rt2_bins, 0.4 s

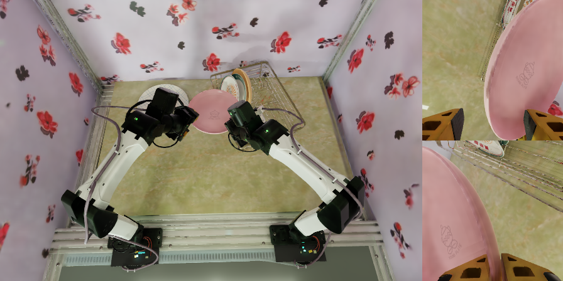R 339 -66 241, 60 26 -75, -58 -50 -64, 6. L 332 79 277, 46 -45 -77, 50 -58 64, 49. Camera -109 6 982, 47 0 -88, -2 -100 -2

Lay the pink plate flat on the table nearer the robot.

0 127 128 128 128 128 128 255 134 125 121 129 128 128 118
